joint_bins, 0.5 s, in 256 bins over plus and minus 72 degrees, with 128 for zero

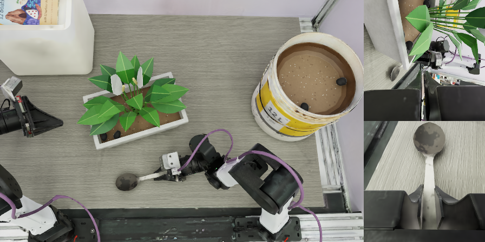R joints 44 110 28 53 -55 -26, 162 33 18, -21 94 -27, 97 22 1, 15. L joints 32 102 72 -80 71 25, 288 303 184, 41 -86 -31, 7 -31 95, 0. Camera 3 0 1054, 31 -4 -95, -1 -100 4

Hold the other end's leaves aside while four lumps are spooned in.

128 128 128 129 128 129 0 128 128 128 128 128 128 0
